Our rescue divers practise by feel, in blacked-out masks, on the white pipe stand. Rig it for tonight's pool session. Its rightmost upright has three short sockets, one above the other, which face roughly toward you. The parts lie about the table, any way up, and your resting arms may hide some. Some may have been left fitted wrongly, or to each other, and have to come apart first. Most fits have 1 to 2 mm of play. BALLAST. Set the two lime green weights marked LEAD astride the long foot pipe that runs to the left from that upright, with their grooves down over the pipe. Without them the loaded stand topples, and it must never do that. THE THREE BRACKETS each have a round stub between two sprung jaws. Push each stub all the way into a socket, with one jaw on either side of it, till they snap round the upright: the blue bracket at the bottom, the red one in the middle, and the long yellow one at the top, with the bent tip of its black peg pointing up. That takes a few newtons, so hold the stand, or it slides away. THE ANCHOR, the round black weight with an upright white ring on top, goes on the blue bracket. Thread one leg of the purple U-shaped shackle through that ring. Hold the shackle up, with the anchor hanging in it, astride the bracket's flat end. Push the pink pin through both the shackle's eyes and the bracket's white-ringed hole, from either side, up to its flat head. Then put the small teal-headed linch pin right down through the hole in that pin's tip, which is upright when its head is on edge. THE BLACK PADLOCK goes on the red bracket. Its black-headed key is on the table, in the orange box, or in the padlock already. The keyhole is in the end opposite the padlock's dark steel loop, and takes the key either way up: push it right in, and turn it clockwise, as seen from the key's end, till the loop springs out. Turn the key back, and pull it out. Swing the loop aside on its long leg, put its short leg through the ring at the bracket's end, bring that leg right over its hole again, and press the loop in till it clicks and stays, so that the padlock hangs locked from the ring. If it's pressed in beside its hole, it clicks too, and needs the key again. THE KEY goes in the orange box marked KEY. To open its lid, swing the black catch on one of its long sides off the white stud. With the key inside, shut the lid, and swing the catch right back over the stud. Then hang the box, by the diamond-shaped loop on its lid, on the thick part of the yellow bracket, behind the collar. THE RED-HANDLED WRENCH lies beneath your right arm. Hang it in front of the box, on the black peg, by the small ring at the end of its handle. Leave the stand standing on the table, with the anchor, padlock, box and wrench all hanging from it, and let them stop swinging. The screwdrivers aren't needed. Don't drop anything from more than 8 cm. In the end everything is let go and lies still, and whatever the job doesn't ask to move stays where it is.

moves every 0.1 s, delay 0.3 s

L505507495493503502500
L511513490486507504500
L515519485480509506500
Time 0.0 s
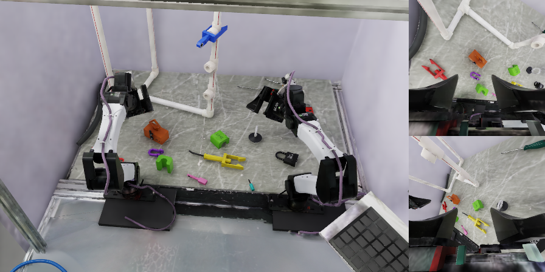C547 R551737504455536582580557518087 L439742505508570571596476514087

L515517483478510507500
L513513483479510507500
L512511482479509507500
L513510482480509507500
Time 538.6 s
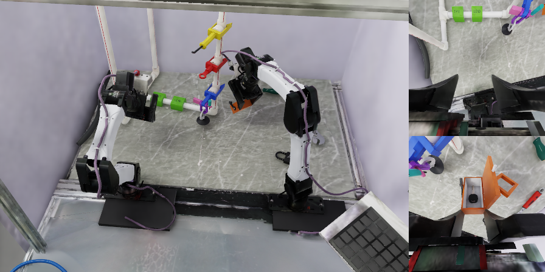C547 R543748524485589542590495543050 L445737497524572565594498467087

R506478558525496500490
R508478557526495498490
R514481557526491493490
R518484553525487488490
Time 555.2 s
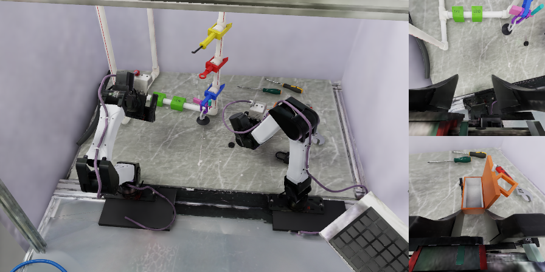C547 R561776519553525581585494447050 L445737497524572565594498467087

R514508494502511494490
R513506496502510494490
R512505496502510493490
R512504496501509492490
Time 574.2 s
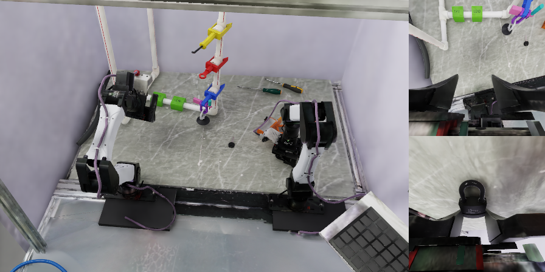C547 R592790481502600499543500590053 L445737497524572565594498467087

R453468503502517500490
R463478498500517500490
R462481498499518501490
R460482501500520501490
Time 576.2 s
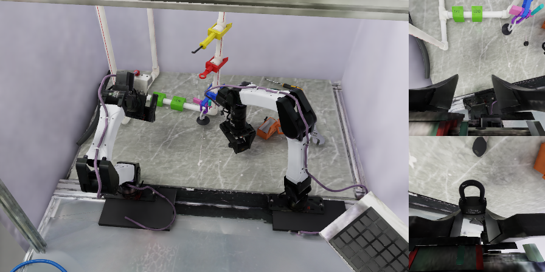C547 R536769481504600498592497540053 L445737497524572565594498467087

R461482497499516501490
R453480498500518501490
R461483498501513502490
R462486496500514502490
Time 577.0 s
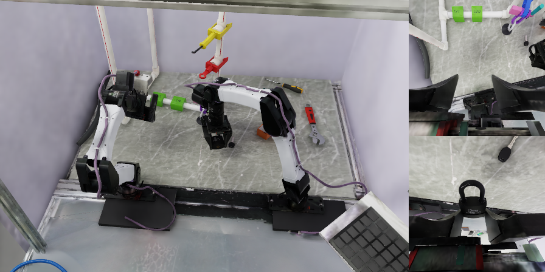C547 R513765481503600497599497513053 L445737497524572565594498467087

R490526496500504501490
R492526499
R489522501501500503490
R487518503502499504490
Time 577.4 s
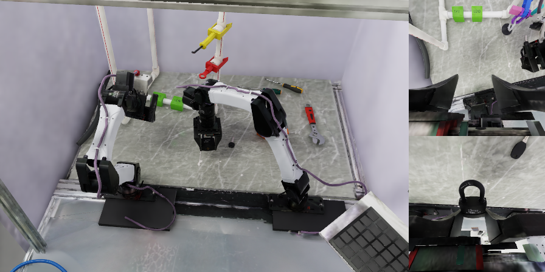C547 R506771480504600496600496503053 L445737497524572565594498467087

R489515502502499504490
R490513501502499504490
R491510500501499503490
R491507501501499503490
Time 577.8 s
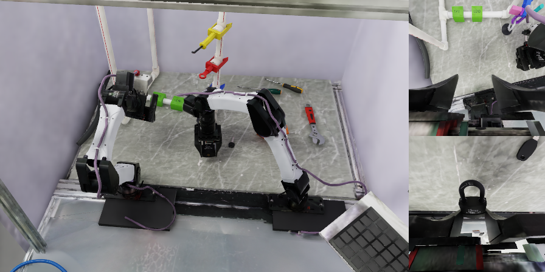C547 R506779480504600496600496501053 L445737497524572565594498467087

R490506501501499503490
R491506500501498503490
R492507499
R493505499
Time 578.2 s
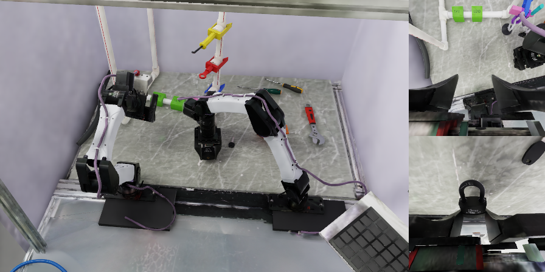C547 R505782480503600497600497501053 L445737497524572565594498467087

R493502499
R493499499
R492497499
R493497499
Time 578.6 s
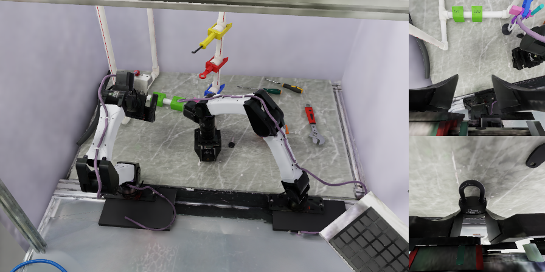C547 R505785480503600497600497501053 L445737497524572565594498467087

R493497499
R493496499
R494496499
R494496501
R495495502
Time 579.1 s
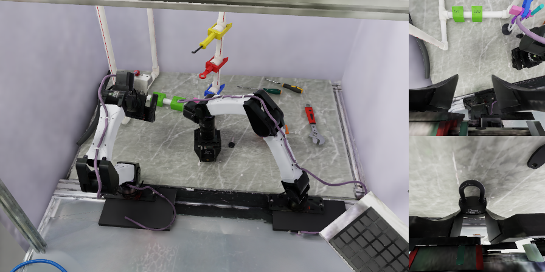C547 R505785480503600497600497501053 L445737497524572565594498467087

R496496503
R498497502
hold
hold
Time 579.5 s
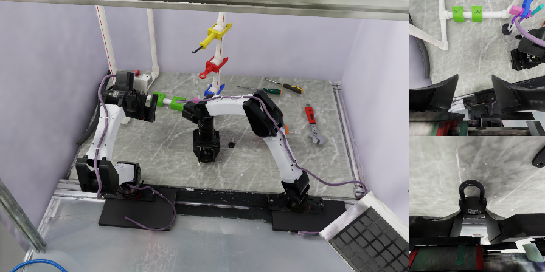C547 R503785480502600497600498502053 L445737497524572565594498467087

hold
R501505501
R502509501
R502512501
R503513501
R504515500
R505517499
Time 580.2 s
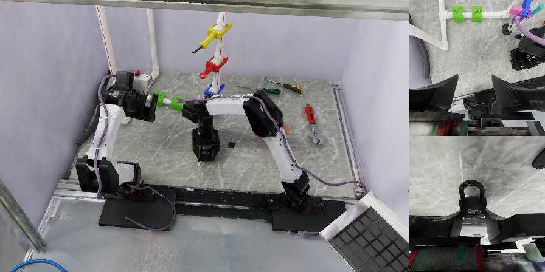C547 R503785480501600497600499503053 L445737497524572565594498467087

R506519498
R507519497499501497490
R507515497
R507512498
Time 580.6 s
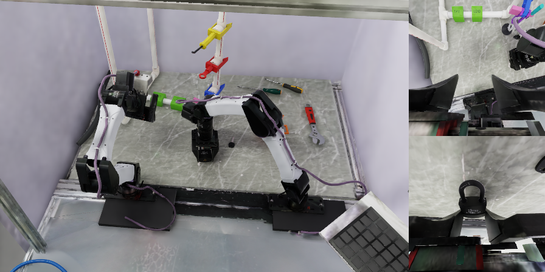C547 R502787481500600498600500503053 L445737497524572565594498467087

R506509498
R507509497
R507509497
R507509497
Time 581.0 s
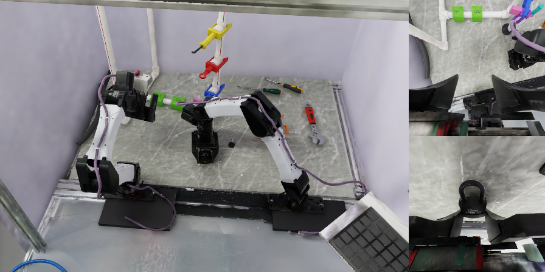C547 R502789481501600498600499503053 L445737497524572565594498467087

R506507497
R504505498
R502502500
hold
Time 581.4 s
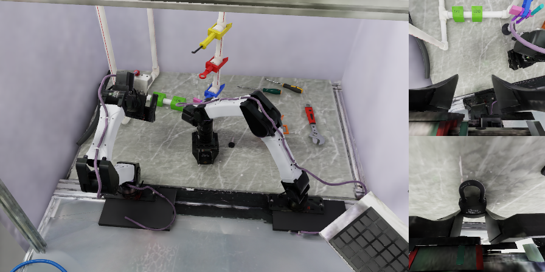C547 R503790480501600497600499503053 L445737497524572565594498467087

hold
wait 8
R501501500500500500516
R501501500500500500516
R501501500500500500515
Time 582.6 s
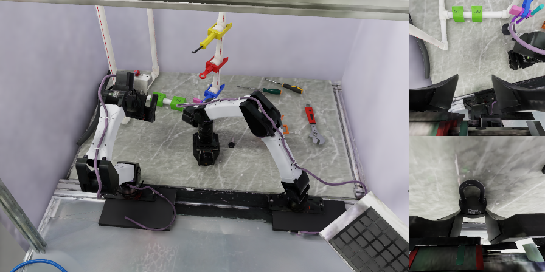C547 R503790480502600497600498503053 L445737497524572565594498467087

R499499502
R499498502
R499498502
R499498502
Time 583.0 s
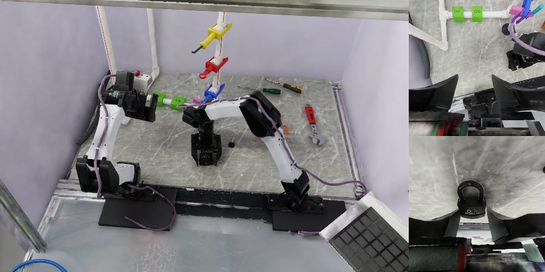C547 R504791479502600497600498502067 L445737497524572565594498467087

R499498501
R499498501
R499498501
R499498501
R499498501
R499498501
R499498501
R499499501
R499499501
R499499501
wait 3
R499476500
R500453500
R500431501
R502417499
R507421494500496499500
R513432489498492496500
R520459487498484493500
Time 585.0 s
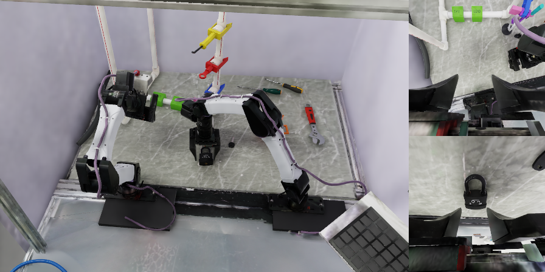C547 R501777482499600499600501503067 L445737497524572565594498467087

R523479487498478492500
R522495488499474491500
R518499490501472493500
R515501492502470494500
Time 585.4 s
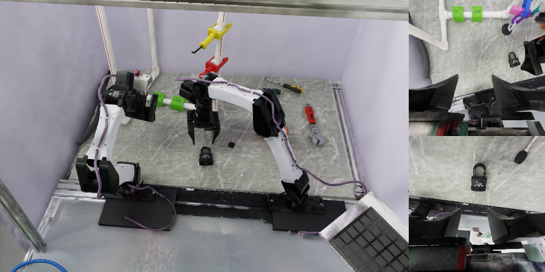C547 R502761482499600501599501512067 L445737497524572565594498467087

R513502493502469495500
R514503494502469495500
R513502496503469496500
R512501498503469497500
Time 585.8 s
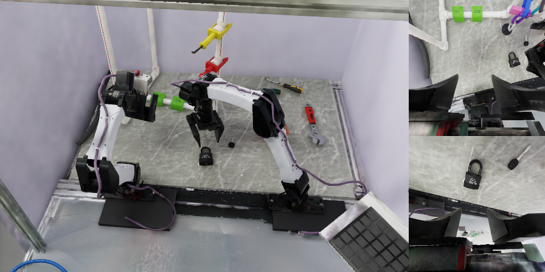C547 R506761481504600502593496537067 L445737497524572565594498467087

R510500499504469497500
R508500501504469498500
R508501501504469497500
R508502502503469497500
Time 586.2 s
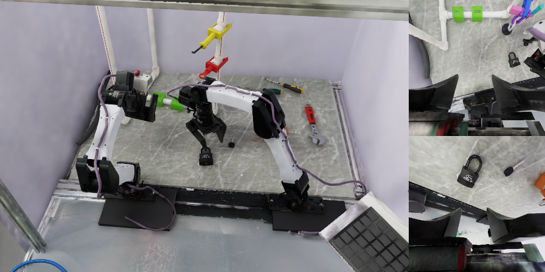C547 R510763481507600504579492560067 L445737497524572565594498467087

R508502503503469497500
R507502503503469497500
R506502503503469496500
R505501504503469496500
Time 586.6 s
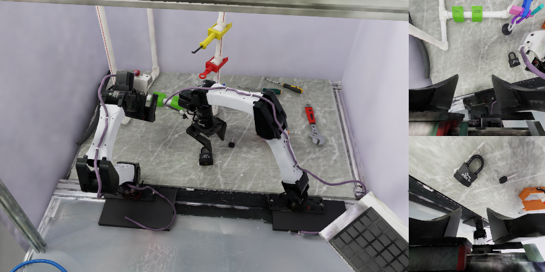C547 R513764482509599508559488580067 L445737497524572565594498467087

R505501504503469496500
R506502505503469496500
R505501505503469496500
R504501506503469496500
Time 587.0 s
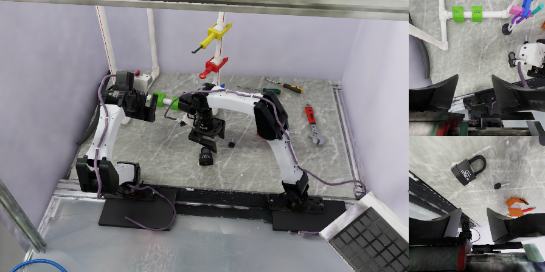C547 R514765483510599512535485593067 L445737497524572565594498467087

R503501506503469496500
R503502506503470495500
R503502507503470495500
R502502507503470494500
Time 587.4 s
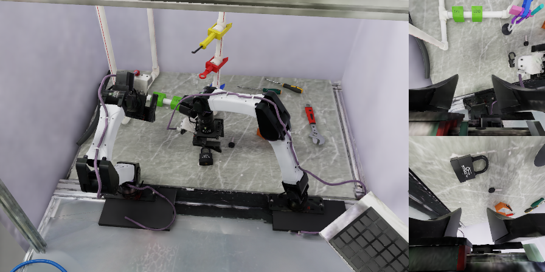C547 R516766486510598516508483598067 L445737497524572565594498467087

R502502507502469494500
R501502507502469494500
R501502507502469494500
R502503508502470494500
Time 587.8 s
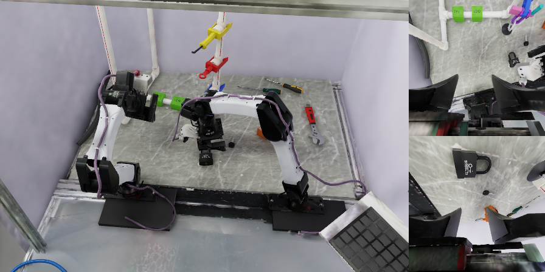C547 R518767488510597520481482597067 L445737497524572565594498467087

R502503509502470494500
R502503509502470493500
R502503509502470493500
R502504510502470493500
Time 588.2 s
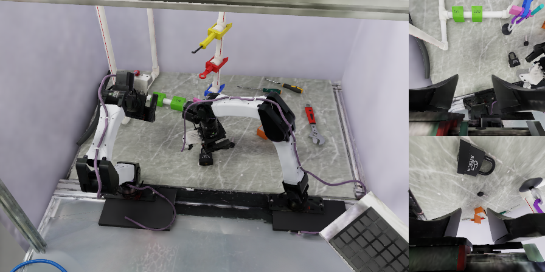C547 R519769491510597523455484588067 L445737497524572565594498467087

R503505511502470492500
R504506512502470492500
R506506513502471492500
R509508515502471491500
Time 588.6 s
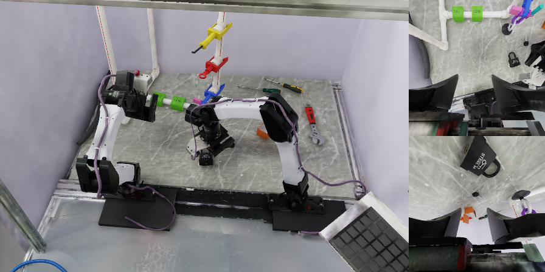C547 R519770493510596526431487572067 L445737497524572565594498467087

R512508518502471491500
R514509519502476493500
R513508517502482495500
R511506514502487497500
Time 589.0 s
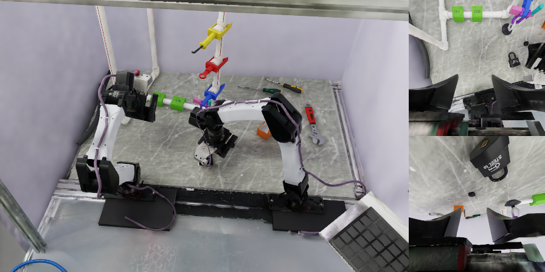C547 R521773496510595530414493550067 L445737497524572565594498467087

R508505511502490498500
R508505509502492498500
R508504507501493498500
R508504507501494498500
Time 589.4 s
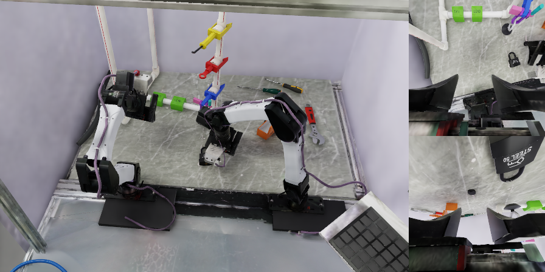C547 R525775500509594532407496537067 L445737497524572565594498467087

R509504506501495498500
R509504505501496498500
R508503503500497498500
R505502501
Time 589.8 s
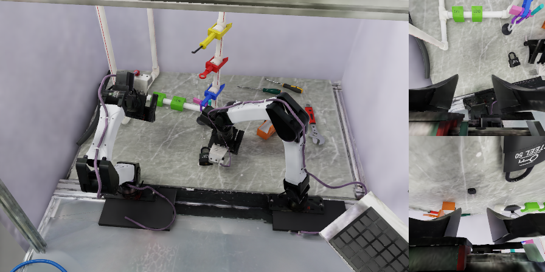C547 R526777503508594533405497532067 L445737497524572565594498467087

R504501500
R504501499
R504501499
R504501499
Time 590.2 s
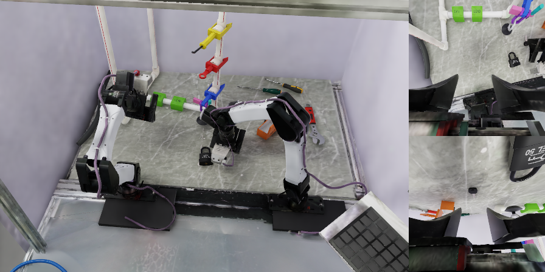C547 R527777504509594533405498530067 L445737497524572565594498467087

R504501499
R503501499
hold
hold
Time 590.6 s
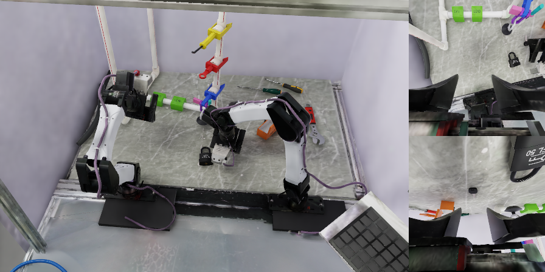C547 R528777503509594533404499529067 L445737497524572565594498467087

hold
hold
R500511502500501500483
R500520503500502500483
R500523503500502500488
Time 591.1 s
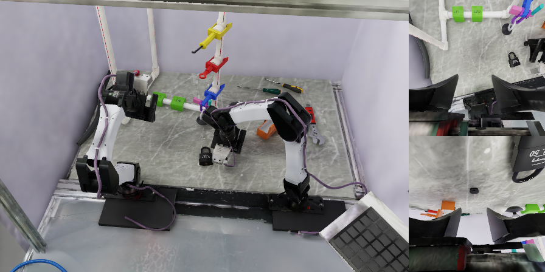C547 R528777503509594533404499529067 L445737497524572565594498467087

R500526504
R499527504
R500527504
R500522503
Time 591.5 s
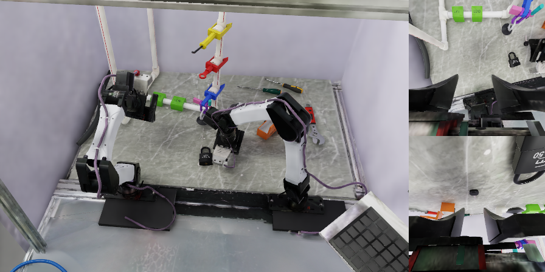C547 R528780504508594534405497530051 L445737497524572565594498467087

R500519502
R500518501
R500520501
R501522500498500498500
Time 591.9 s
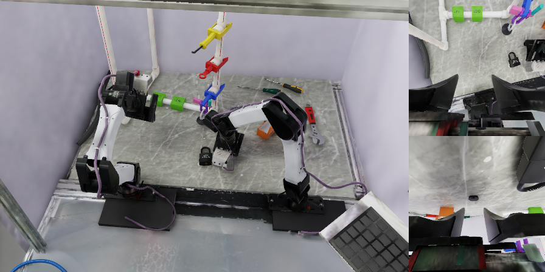C547 R528784505508593535405496531051 L445737497524572565594498467087

R502522501498500497500
R502518500498500498500
R501515500498500498500
R501512499
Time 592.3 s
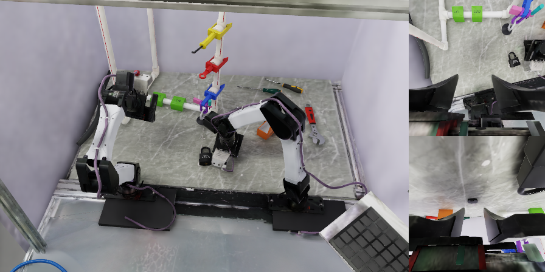C547 R528787506508593535405496531051 L445737497524572565594498467087

R501512499498500498500
R501512498498500497500
R502512498498500497500
R502511498498500497500
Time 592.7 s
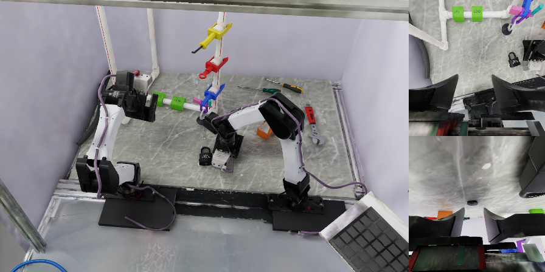C547 R528788506507593535405496531051 L445737497524572565594498467087

R501506499
hold
hold
hold
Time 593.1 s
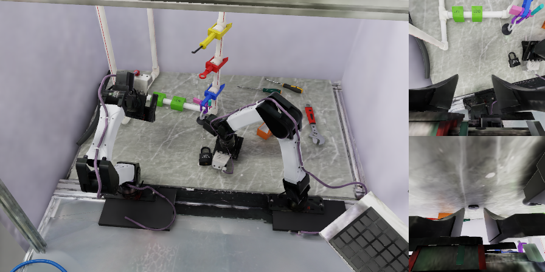C547 R529791506510594533405499531051 L445737497524572565594498467087

R499499500500500500460
R499499500500500501460
R499499500500500500461
R499499500500500500476
